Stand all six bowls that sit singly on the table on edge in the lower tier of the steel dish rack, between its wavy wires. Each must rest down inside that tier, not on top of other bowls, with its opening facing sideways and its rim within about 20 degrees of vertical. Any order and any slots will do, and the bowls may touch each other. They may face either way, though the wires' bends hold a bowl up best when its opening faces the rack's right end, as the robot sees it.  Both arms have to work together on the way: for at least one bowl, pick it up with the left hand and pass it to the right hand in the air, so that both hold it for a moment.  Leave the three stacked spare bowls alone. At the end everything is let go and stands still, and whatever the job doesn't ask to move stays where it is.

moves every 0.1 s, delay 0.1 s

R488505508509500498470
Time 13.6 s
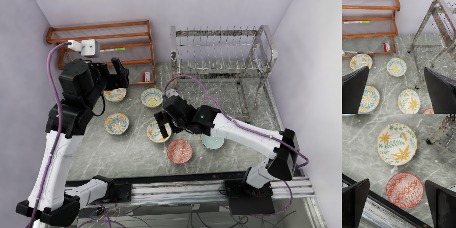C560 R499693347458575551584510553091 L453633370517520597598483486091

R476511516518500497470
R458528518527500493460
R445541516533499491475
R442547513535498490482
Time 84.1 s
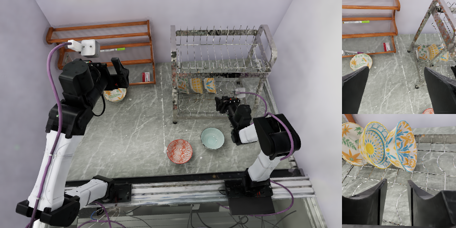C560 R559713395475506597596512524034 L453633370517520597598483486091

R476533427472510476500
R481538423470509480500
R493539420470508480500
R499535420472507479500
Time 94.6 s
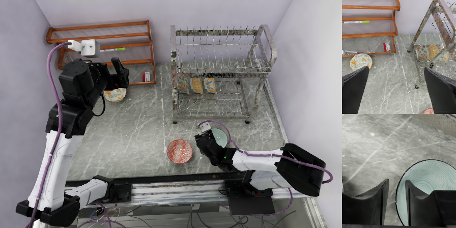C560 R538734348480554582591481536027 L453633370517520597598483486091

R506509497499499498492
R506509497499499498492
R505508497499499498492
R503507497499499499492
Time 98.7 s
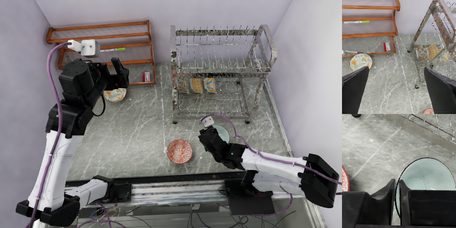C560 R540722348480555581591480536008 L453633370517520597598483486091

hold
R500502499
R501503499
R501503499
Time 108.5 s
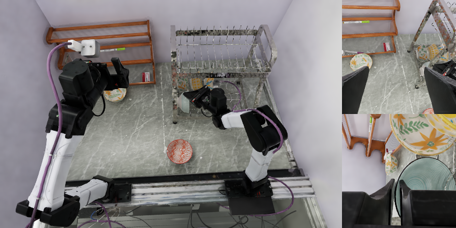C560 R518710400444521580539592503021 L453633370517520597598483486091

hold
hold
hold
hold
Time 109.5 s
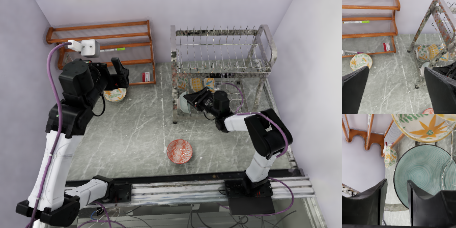C560 R520709393440522577540591506034 L453633370517520597598483486091

R513497447526475479500
R510510436527469475500
R508514434528467474500
R503515436529466475500
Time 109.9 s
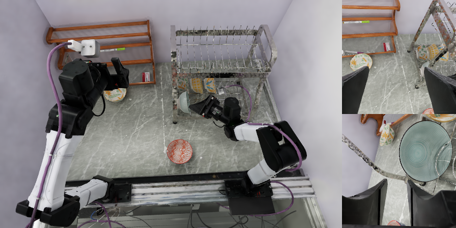C560 R525708378428519566551580532034 L453633370517520597598483486091

R500519437528466475500
R496521440527465476500
R493522442526465476500
R491523443526464477500
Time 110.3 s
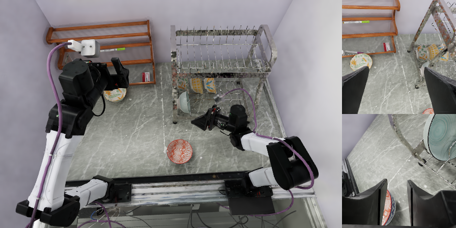C560 R526709361414519547549553569034 L453633370517520597598483486091

R489525441525463478500
R490527440525463479500
R492528440525464480500
R494528442525464481500
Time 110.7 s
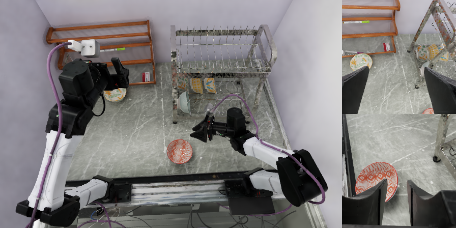C560 R522711346406525523529520594034 L453633370517520597598483486091

R496528444525464481500
R499530450526465480500
R501530455527466479500
R500525462527468482500
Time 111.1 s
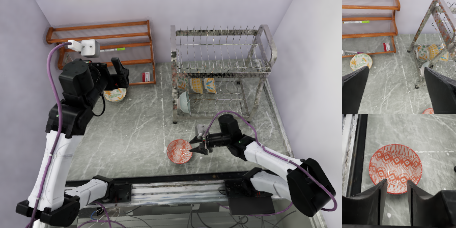C560 R520717331407538499495490599034 L453633370517520597598483486091

R501523468526469483500
R501519476520476487500
R502515483514482489500
R500509490506490494500
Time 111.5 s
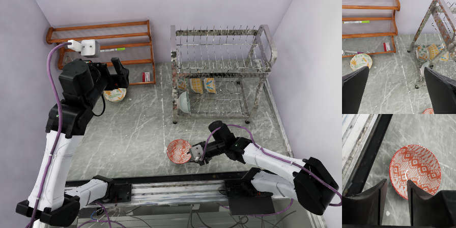C560 R519721321415551484464468588034 L453633370517520597598483486091

R498503494500495497500
R498501497498498498500
R498501498497499498500
R499502498497499498500
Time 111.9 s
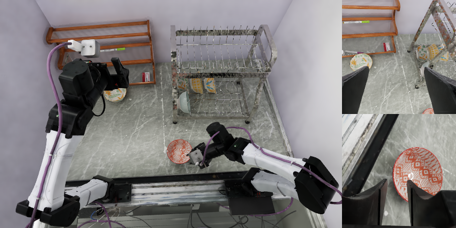C560 R518722320417553482459464584034 L453633370517520597598483486091

R500503497497499498500
R500503497497499498500
R500503497497499498500
R500503497497499498500
R500502497497499499500
R500501498
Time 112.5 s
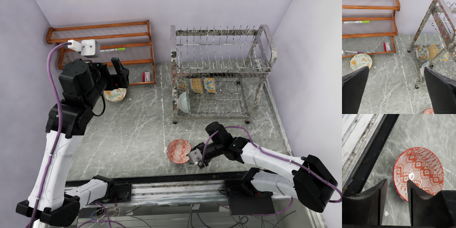C560 R518723319418554481458466584034 L453633370517520597598483486091

R500500498
R499499498
R499498499
hold
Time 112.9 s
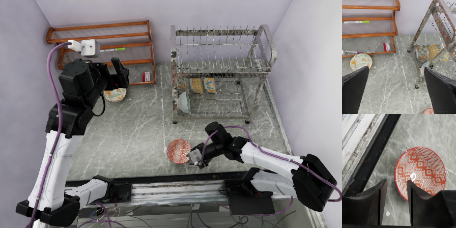C560 R518723319418554480457468584034 L453633370517520597598483486091

hold
hold
hold
hold
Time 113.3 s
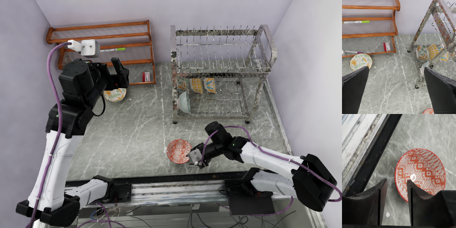C560 R518723319418553479457468584034 L453633370517520597598483486091

R490506507502503502500
R480511513504505504500
R475519512504505504500
R476527510504505503500
R482529508503505501500
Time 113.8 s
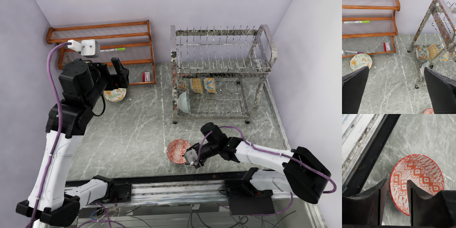C560 R513726320417552479457466584034 L453633370517520597598483486091

R485527508503505501500
R493519503502504500495
R500513498501502499495
R504507498501501499492
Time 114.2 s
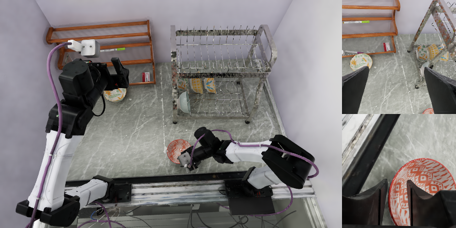C560 R509734319418553478457467584032 L453633370517520597598483486091

R505506499500502499492
R505506499500502499492
R505506499500502499492
R505506499500502499492
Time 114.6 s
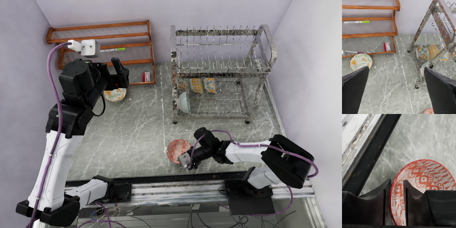C560 R508734319418553478457467584021 L453633370517520597598483486091

R505506499500502499492
R504505500500502499493
R502503501501502499494
R501502502501502499495
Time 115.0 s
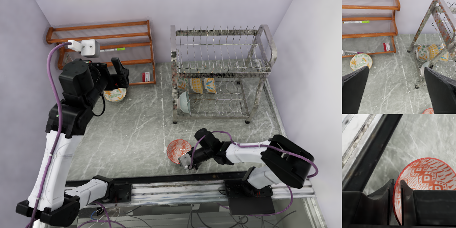C560 R509735319418553478457467584012 L453633370517520597598483486091

R502502501500502499495
R502503500500501498495
R502503500500501498495
R502503500500501498506
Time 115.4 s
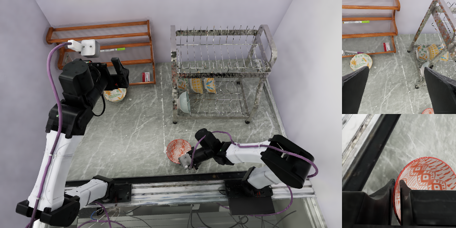C560 R509735319417552479457466584010 L453633370517520597598483486091

R502503500
R503502500
R503502500
R503502499
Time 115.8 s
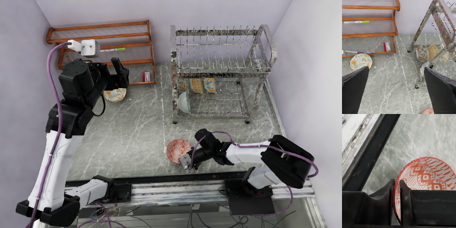C560 R509735319417553480458466584010 L453633370517520597598482486091

R502502499
R502502499
R502502498
R502502498
R502502498
R502502498
R501502499
R501502498
R501502498
R501502499
R501502499
R501502499
R501502499
R501501499
R501501499
R501501499
hold
R500497499499500500504
R500493499
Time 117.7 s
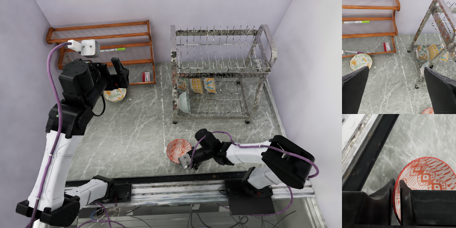C560 R509735319418553480458466584010 L453633370517520597598482486091

R500487499
R500482499
R498476501
R495471503
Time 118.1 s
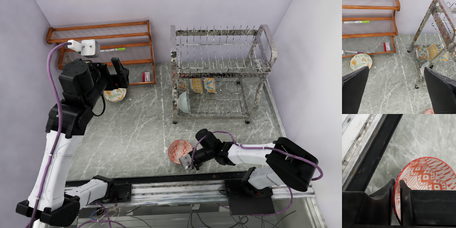C560 R511734318419555479457470585010 L453633370517520597598482486091

R492466506502499504500
R488461509504499506500
R484458511506499508500
R481455513508498510500
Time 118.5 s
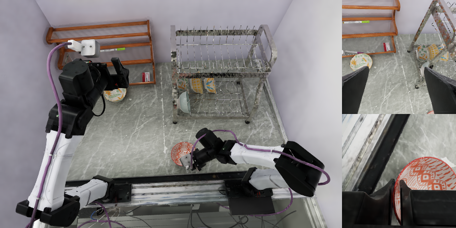C560 R515733315424560476455478587010 L453633370517520597598482486091

R479457515510498512500
R477460517511499513500
R477464517511498514500
R476465518511498514500
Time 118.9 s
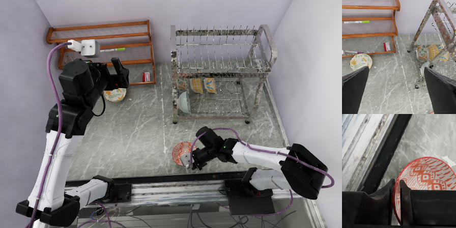C560 R516730314425562475455481587010 L453633370517520597598482486091

R476465518511498515500
R475464518512498515500
R476466517511498515500
R479472513510498513500
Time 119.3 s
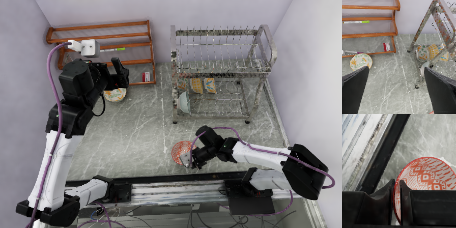C560 R514728316424560476456478587010 L453633370517520597598482486091

R485482509507498510500
R490490505505498506500
R494494503503499504500
R496496501502499503500
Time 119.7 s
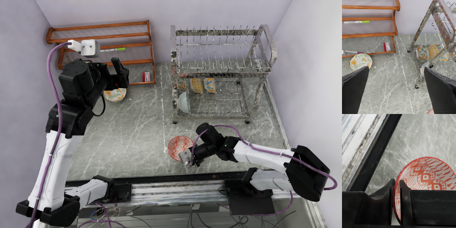C560 R511723318419555480458470585010 L453633370517520597598482486091

R498498501
hold
hold
R501502498
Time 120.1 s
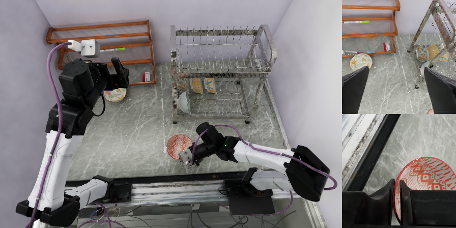C560 R509721319418553480458467584010 L453633370517520597598482486091

R502503499
R502503499
R502503500
R502503499
R502503499
R501502499
R501502498
R501502498
R502502499
R499492504493505505490 L494509507498494496490
R496482509487511511490 L487518514495489492490
R499472518479519519491 L478539524490482488473
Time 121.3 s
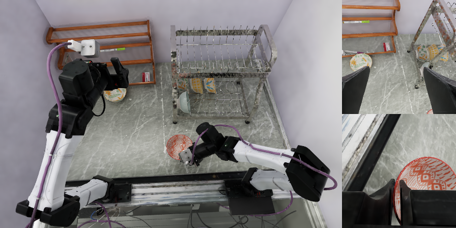C560 R509721319417552480459468585010 L453633370516520597597481488085

R503464528474526524491 L471557532485477486479
R508459534470530527491 L469570537482475485465
R510456537469530528491 L469575538482475485478
R513454541469531529491 L469574537483475485484
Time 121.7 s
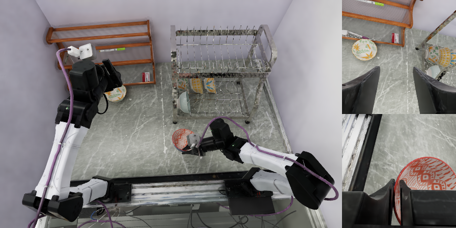C560 R512714328405532495489485598010 L445650378500534594595471511048

R516453545469533530491 L469572535485474485500
R519453546469533532491 L469570534486474485500
R522453547469533535491 L468571532486474485500
R525455547468532537491 L467573531487474486500
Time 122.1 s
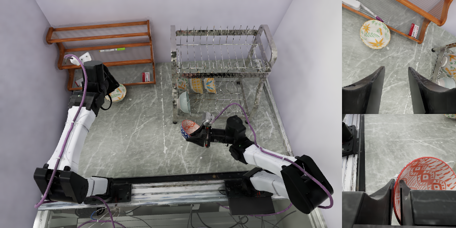C560 R517704340402510519521515597010 L436674388484553583584463539040

R528456547468532539491 L467574530487474486500
R531455546469531541491 L468576528487474487500
R534455546471531543491 L469576527487474487500
R537459548472531544491 L470572524488476488500
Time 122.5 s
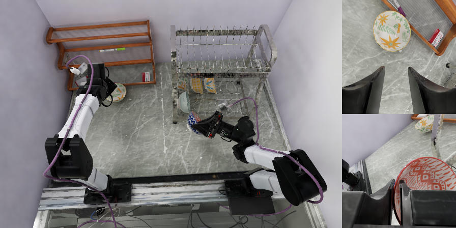C560 R524695352412492546536552578010 L427698397474569568567462564040

R540463548473531545491 L472566523490477489500
R538474554471530543491 L477546520494481491500
R537485559470529540491 L482531517497485493500
R526501569469524530491 L488513511499492497500
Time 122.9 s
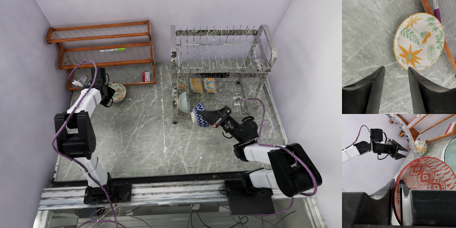C560 R532689364431483570530582550010 L419722401471581550548467581040

R517509577469520522491 L493502506499497500500
R503516575472512512491 L495497504
R493525567472504504491 L496496503
R492527552478501499491 L497498501
